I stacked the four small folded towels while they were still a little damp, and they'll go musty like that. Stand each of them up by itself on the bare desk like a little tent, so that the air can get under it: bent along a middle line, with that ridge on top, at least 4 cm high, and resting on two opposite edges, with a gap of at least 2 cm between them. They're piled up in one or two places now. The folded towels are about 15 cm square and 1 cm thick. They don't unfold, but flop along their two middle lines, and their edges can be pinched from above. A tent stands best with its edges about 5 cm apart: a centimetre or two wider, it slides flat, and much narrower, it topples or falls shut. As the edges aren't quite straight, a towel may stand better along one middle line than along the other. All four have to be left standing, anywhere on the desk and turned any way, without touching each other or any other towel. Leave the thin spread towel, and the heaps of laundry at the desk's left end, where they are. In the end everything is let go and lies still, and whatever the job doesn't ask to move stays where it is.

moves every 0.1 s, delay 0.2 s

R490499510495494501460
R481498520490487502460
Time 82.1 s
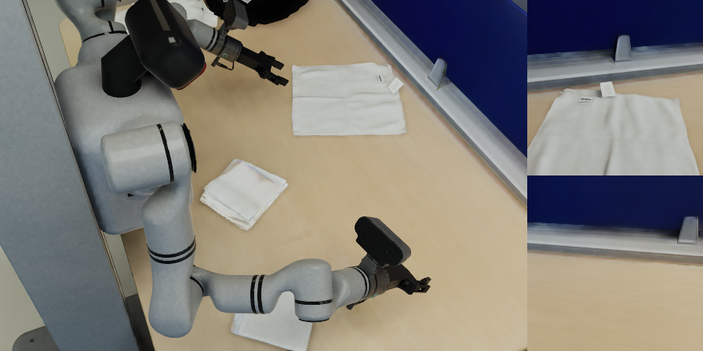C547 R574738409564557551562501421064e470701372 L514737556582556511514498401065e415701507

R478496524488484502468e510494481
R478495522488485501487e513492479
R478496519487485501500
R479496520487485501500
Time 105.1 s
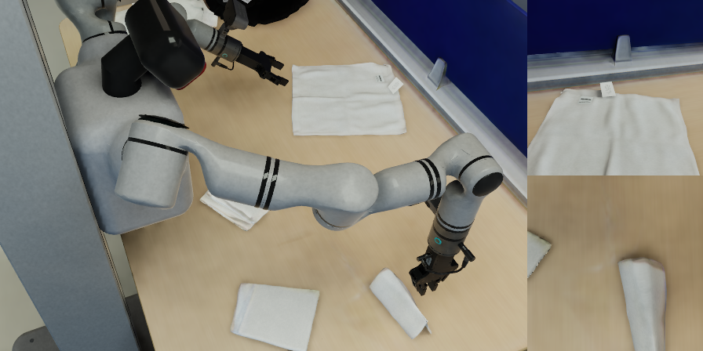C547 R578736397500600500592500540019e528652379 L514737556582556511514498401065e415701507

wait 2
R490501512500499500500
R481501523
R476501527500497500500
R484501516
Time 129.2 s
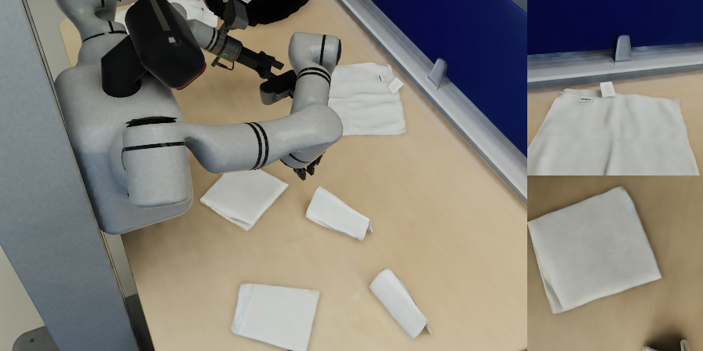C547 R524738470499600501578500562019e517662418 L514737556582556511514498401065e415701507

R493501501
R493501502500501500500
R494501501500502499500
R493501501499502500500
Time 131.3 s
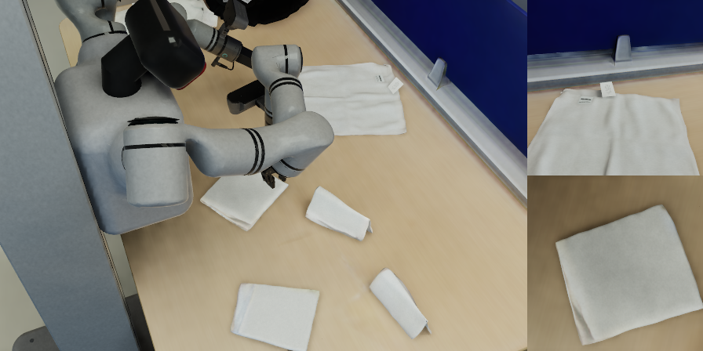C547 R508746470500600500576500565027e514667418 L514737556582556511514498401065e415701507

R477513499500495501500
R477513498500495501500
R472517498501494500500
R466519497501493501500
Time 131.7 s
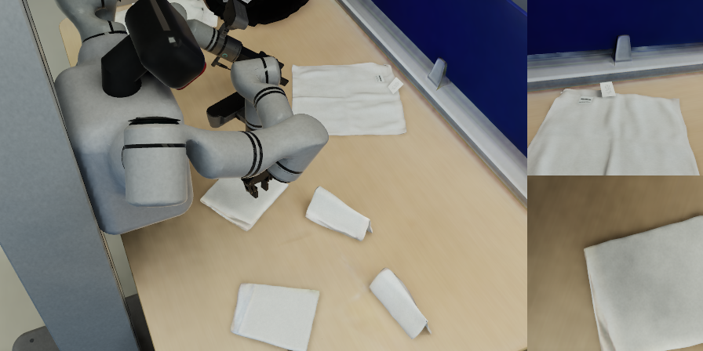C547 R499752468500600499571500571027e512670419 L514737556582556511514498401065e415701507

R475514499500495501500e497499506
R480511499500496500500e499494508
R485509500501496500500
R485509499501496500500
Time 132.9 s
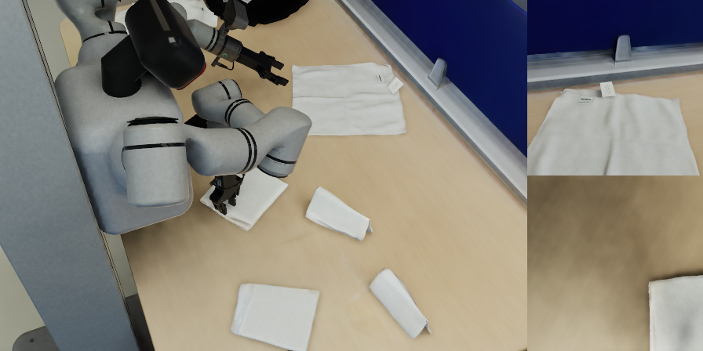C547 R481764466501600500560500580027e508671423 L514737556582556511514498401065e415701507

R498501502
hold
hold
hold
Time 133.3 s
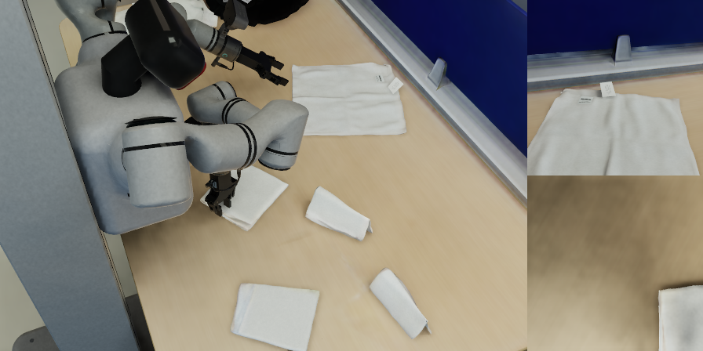C547 R478765466500600500559500581027e508669425 L514737556582556511514498401065e415701507

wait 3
R500502500500499500500
R499505500
R498505499
R496505499e499495506
R497506500e499494507
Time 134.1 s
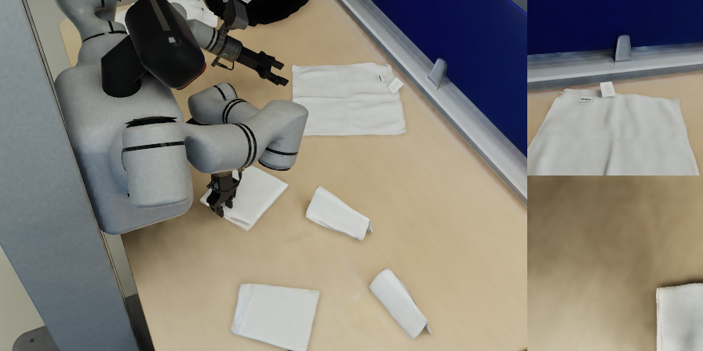C547 R479766466501600500559499581027e508669425 L514737556582556511514498401065e415701507

R500503501
R501503500
R500504500
R499505500
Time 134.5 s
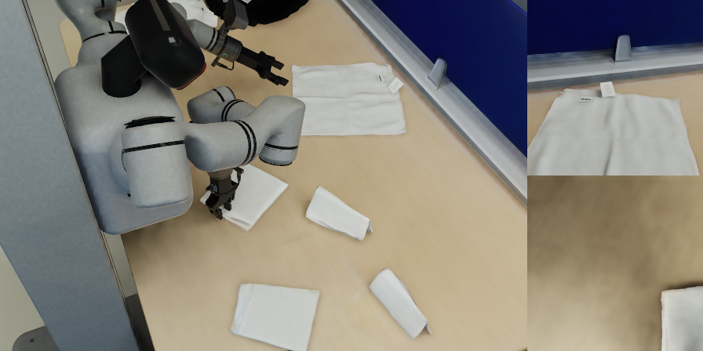C547 R478768466500600500559500581027e508668426 L514737556582556511514498401065e415701507

R497505500e497498504
R497505500e497497505
R500500500
R500500500
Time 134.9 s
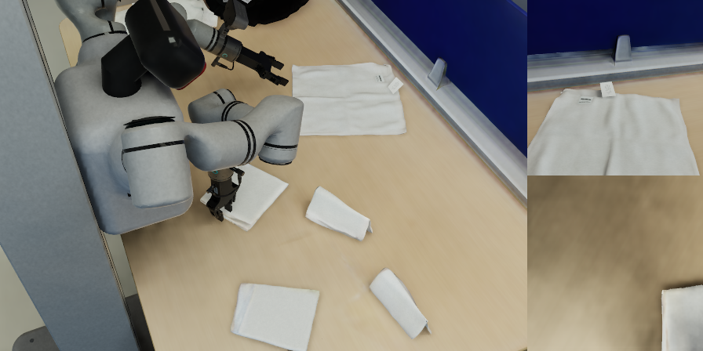C547 R479769466501600500559500581027e508668427 L514737556582556511514498401065e415701507

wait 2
R499502500
R499503500
R499503500500500500472
R499502500500500500473
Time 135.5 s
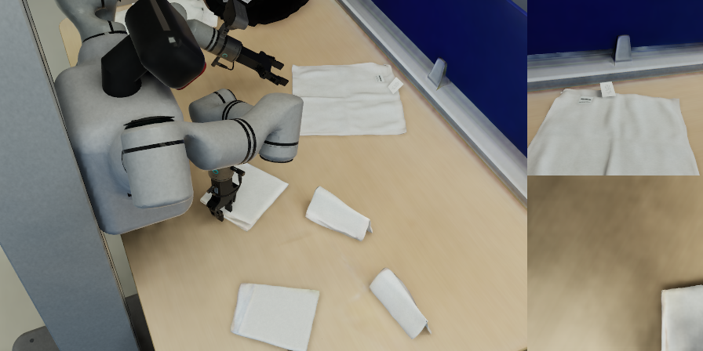C547 R479769466500600500559500581027e508667427 L514737556582556511514498401065e415701507

R498501498499500500485
R498500499500500500491
R498500499500500500491
R498500499500499500491
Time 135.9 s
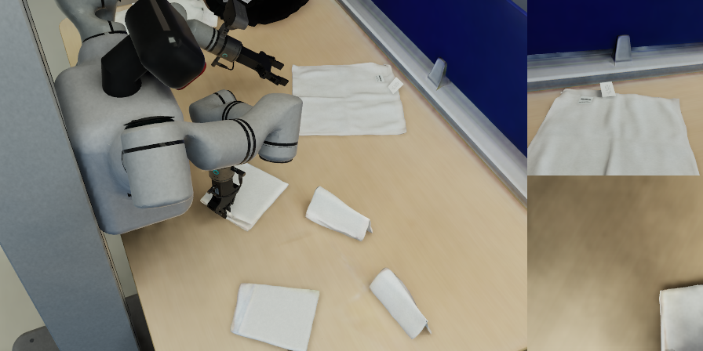C547 R479770466501600500559499581009e508667427 L514737556582556511514498401065e415701507

hold
hold
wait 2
R502484503500495500491
R504469506499490500491
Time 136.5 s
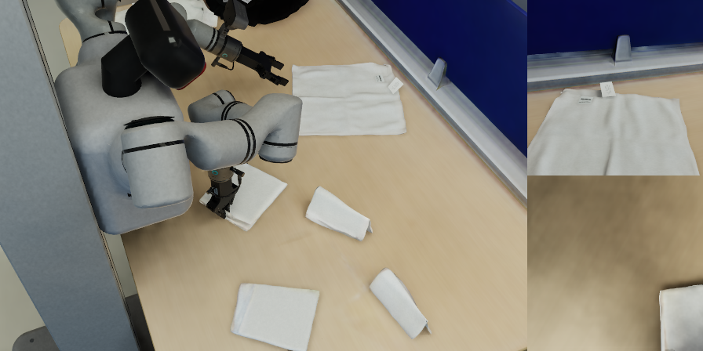C547 R479770466501600500558499581009e508666427 L514737556582556511514498401065e415701507

R508460509500489500491
R508458508500489500491
R508452509500486500491
R511447512500483500491
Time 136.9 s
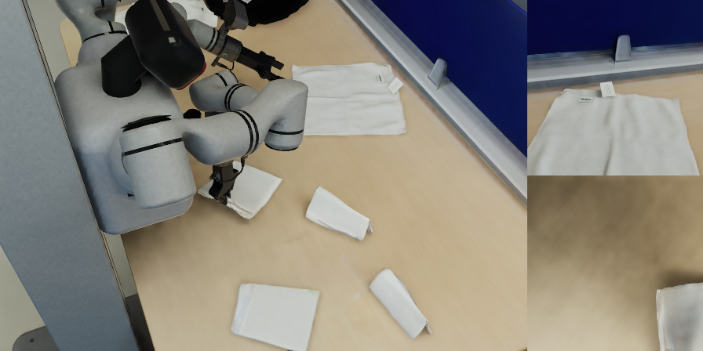C547 R480758468500600500547500588009e510660429 L514737556582556511514498401065e415701507

R514444514500483499491
R515442514500484499491
R514452513501484499491
R513462511501484499491
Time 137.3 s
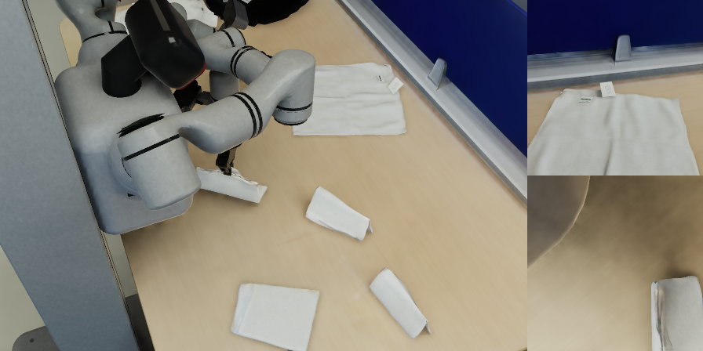C547 R482736473499600499522501597009e512647430 L514737556582556511514498401065e415701507

R511476508500483500491
R509486508500482500491
R508491505500482500491
R507492505501482500491
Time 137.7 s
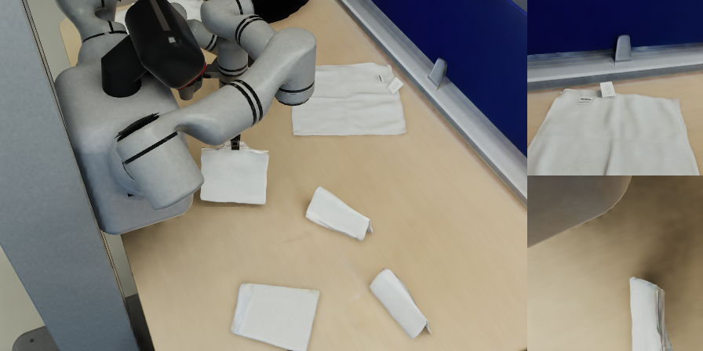C547 R487723477500600499495501600009e512639431 L514737556582556511514498401065e415701507

R507493504501482500491
R506494504500482500491
R504495505500482499491
R502497505500482500491
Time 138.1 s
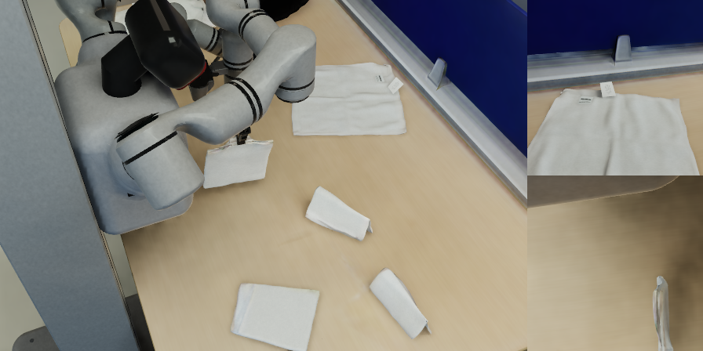C547 R489721478500600500467500594009e512637431 L514737556582556511514498401065e415701507

R496507509502490501491
R492517514504499502491
R488524519504500503491
R488526520503500502491
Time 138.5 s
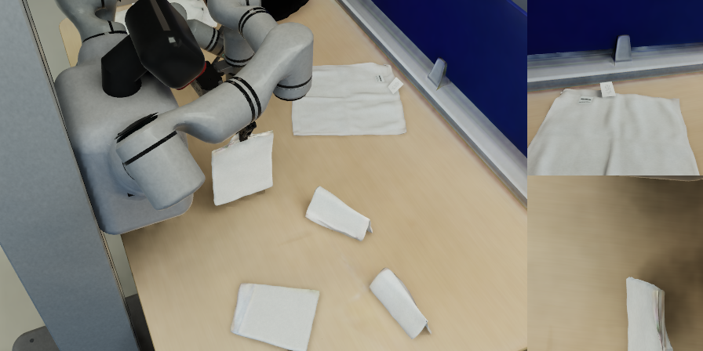C547 R489722481500600501449499586009e511638433 L514737556582556511514498401065e415701507

R488524518503500502491
R492514510
R494511510502501501491
R495511512502501501491
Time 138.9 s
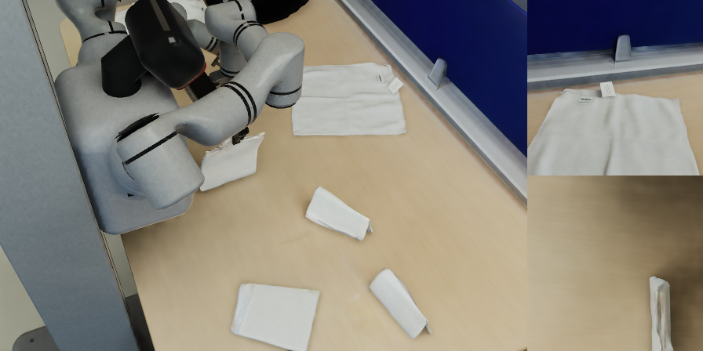C547 R484731488497600506449494586009e508644435 L514737556582556511514498401065e415701507

R493511511502500502491
R494509509502500502491
R496507508
R497506506502500501491
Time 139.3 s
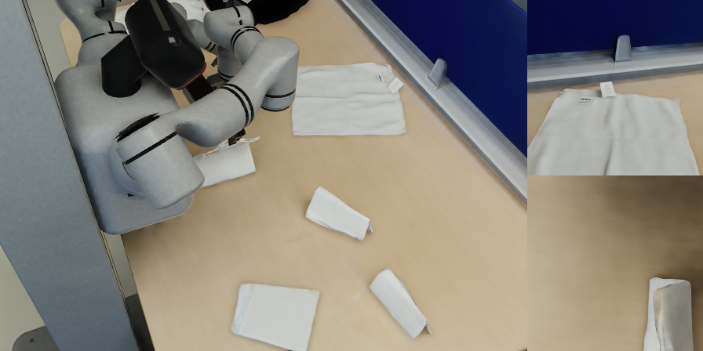C547 R482735492495600508450490586009e506647437 L514737556582556511514498401065e415701507

R497505506
R497505505e499497502
R498505506502501501491e498495502
R497503507
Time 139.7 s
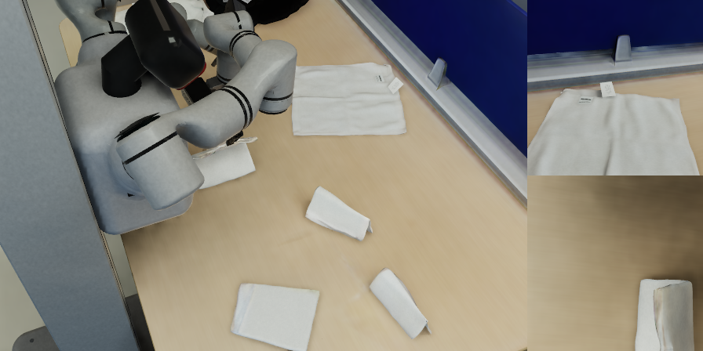C547 R481738494494599510449488586009e505649437 L514737556582556511514498401065e415701507

R500501505
R500500502
hold
hold
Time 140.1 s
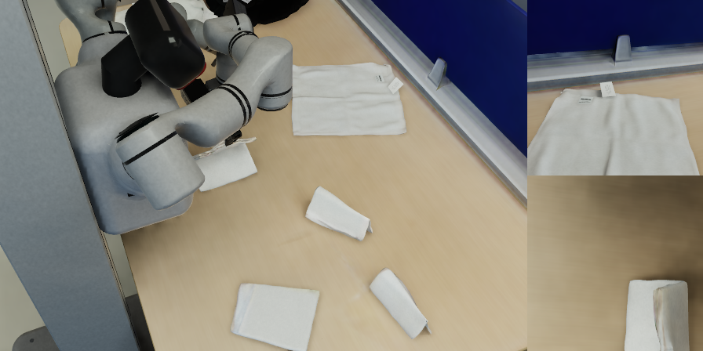C547 R480739496493599511450487586009e504648438 L514737556582556511514498401065e415701507

hold
hold
R501485501503502501491
R502470501507504503491
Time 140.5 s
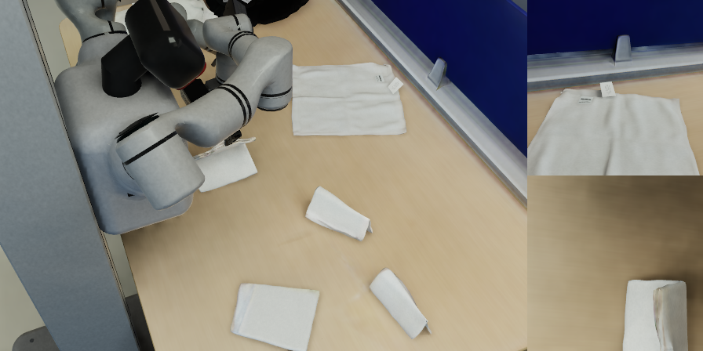C547 R480739496493599511450487586009e505647437 L514737556582556511514498401065e415701507

R506473500509505504491
R509483499508506504491
R512495486509503504491
R516503476512501505491
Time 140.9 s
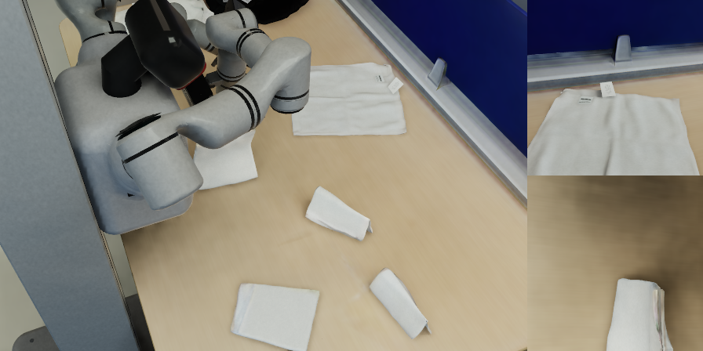C547 R480731495489597521456477587009e512645430 L514737556582556511514498401065e415701507

R519507472511501505491
R514503484506502503491
R510506488505501503491
R507508489506500503491
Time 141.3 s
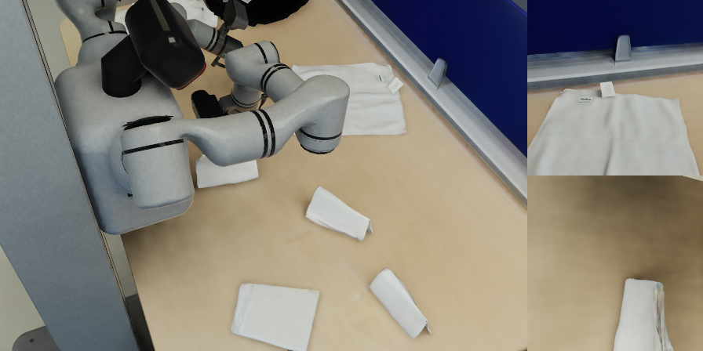C547 R484732487483593534459462583009e523649413 L514737556582556511514498401065e415701507

R509511487505501502491
R506507492505501502491
R505506492503501502491
R505505494503501501491
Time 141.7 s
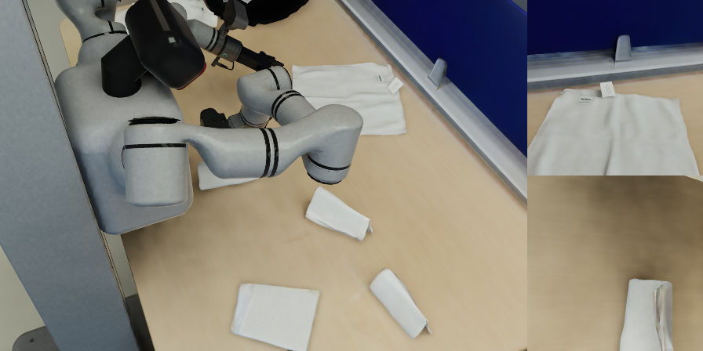C547 R487735483480589541460455580009e526653403 L514737556582556511514498401065e415701507

R504504495503500501491
R504504495
R504504495502501501491
R503504495502501501491e499510485
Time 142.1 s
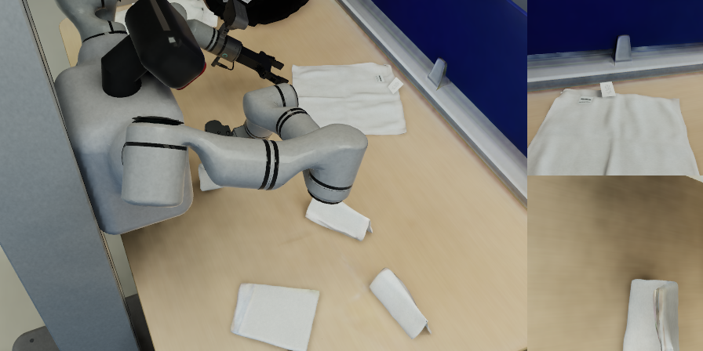C547 R488737480479587544461451578009e527656396 L514737556582556511514498401065e415701507

R503503496
R501501499
hold
hold
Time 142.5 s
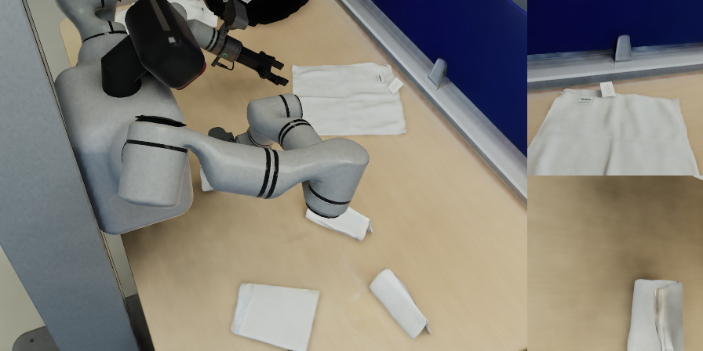C547 R489738479478586546462449577009e527659392 L514737556582556511514498401065e415701507

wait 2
R500508488503503502491
R501516476506507503491
R504527475506510503491
R504530485507510503491
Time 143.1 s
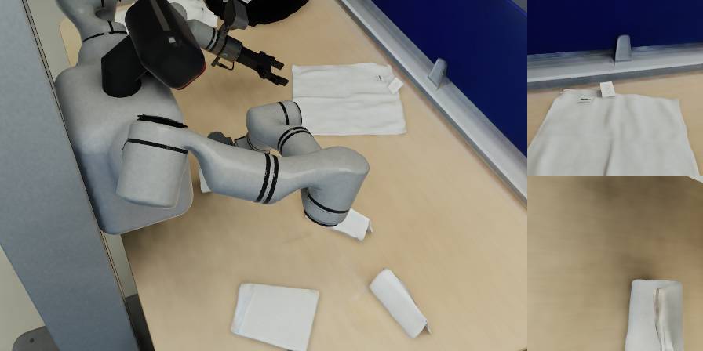C547 R489740476478584549465446576009e525661388 L514737556582556511514498401065e415701507

R500533494507506504491
R498532500507502504491
R499526503507502503491
R499518503505502502491e490513495
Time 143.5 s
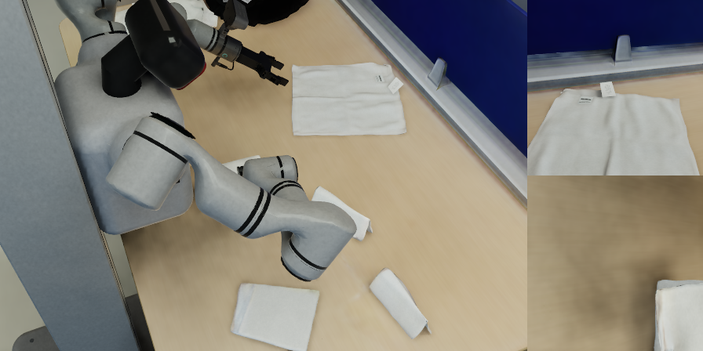C547 R489752471480578559474437574009e519672373 L514737556582556511514498401065e415701507

R499515503502501502491
R499513503
R500511503501500501491e493509501
R499509503e492510499
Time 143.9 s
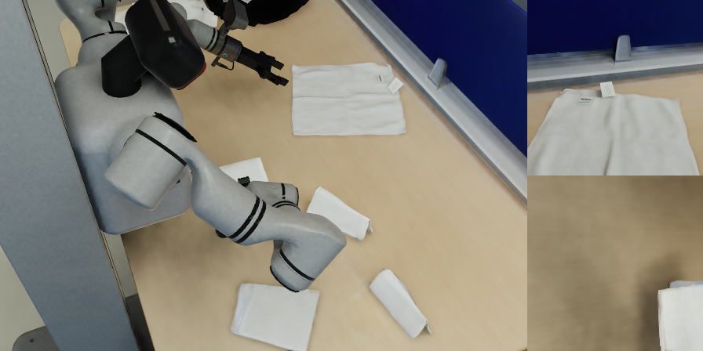C547 R489760472478574564477433570009e516676372 L514737556582556511514498401065e415701507

R498508501
R498507502501500500491
R499506503502500500491
R499507503
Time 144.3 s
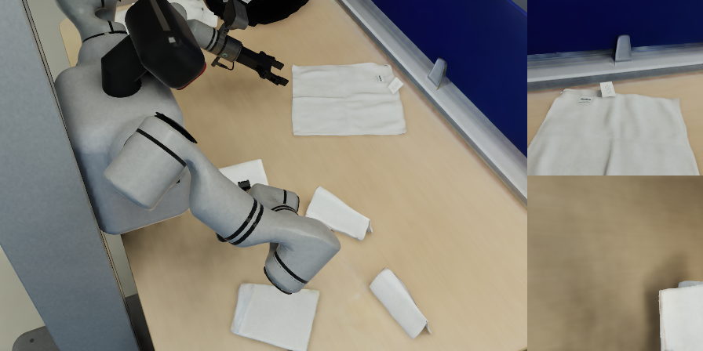C547 R489763473478573564477432569009e514679373 L514737556582556511514498401065e415701507

R500506504501501501491e493508500
R500503503e493507498
R499502500
hold
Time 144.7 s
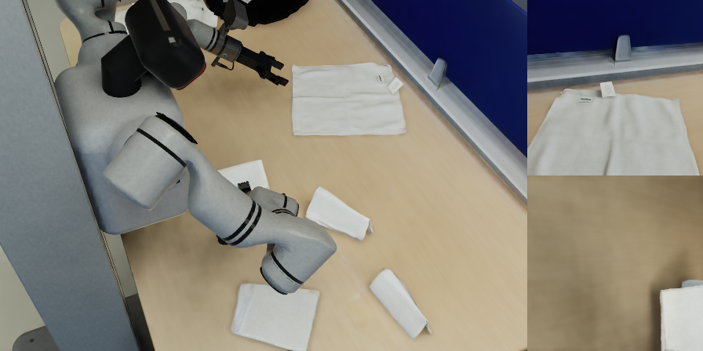C547 R489766474478572566476430568009e513681374 L514737556582556511514498401065e415701507

hold
R500500499500500500514
R500500499500500500511
R500500500500500500509
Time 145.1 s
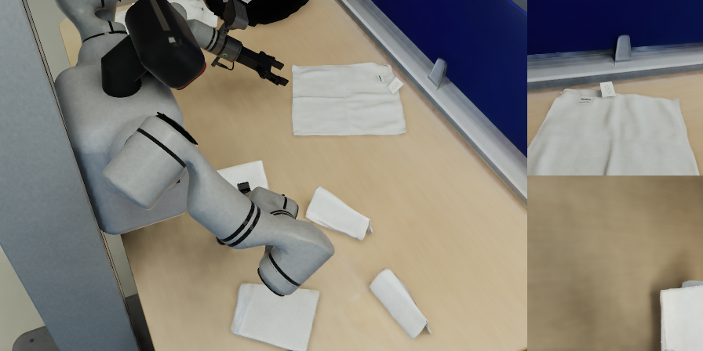C547 R488766474478572566477430568009e512682373 L514737556582556511514498401065e415701507

hold
hold
hold
R503492492494500498500
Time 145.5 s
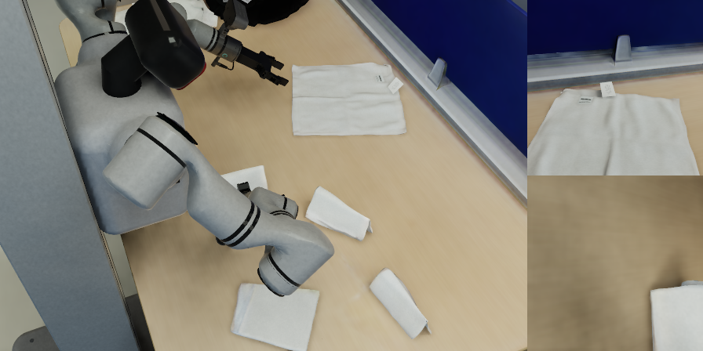C547 R488766474478572566477430568019e512681373 L514737556582556511514498401065e415701507

R506484484488501496500
R509468484485499492500
R507458487483498492500
R505459498483497492500
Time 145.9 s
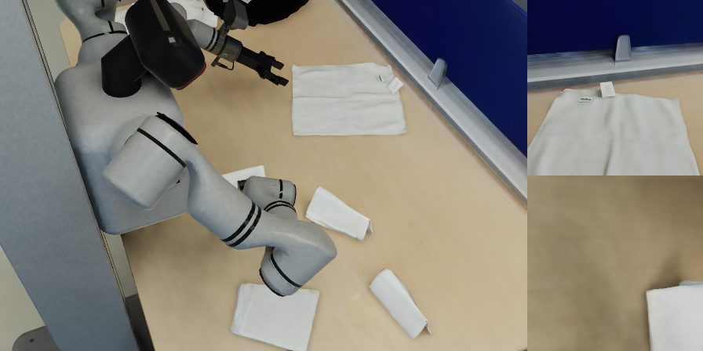C547 R489761470480579557478439576019e514679374 L514737556582556511514498401065e415701507

R504468503483498492500
R502471514483498493500
R502473520483498494500
R503478527484498494500e490473572
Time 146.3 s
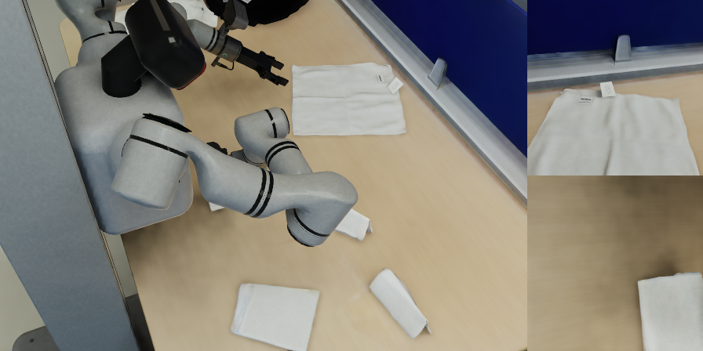C547 R492746469489593535473463589019e521669391 L514737556582556511514498401065e415701507

R502484528486498495500e482476565
R499490522490499497500
R500493520492499498500
R501497518493499498500
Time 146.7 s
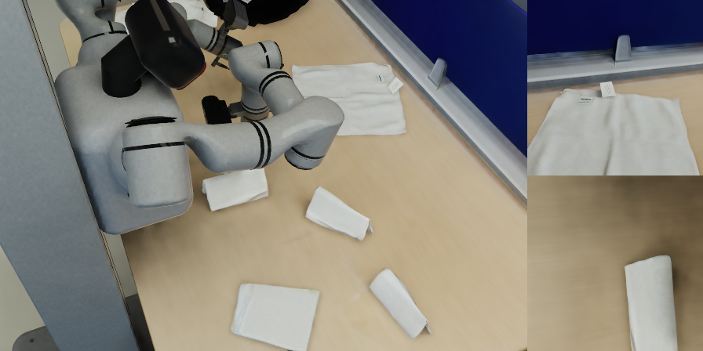C547 R495738479496599515470484594019e519658418 L514737556582556511514498401065e415701507

R500498516495500498500
R499499512496500499500
R500499510496499499500
R499499508497499499500
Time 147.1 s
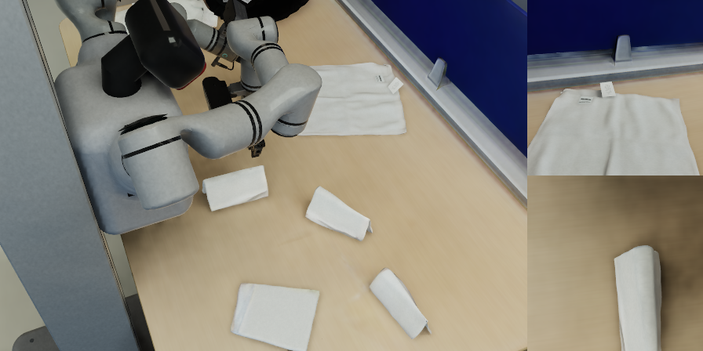C547 R496737486498600507469493595019e511653430 L514737556582556511514498401065e415701507

R498499507497500499500
R499499506e488489512
R499499506498500499500e488489512
R502498508498500499500
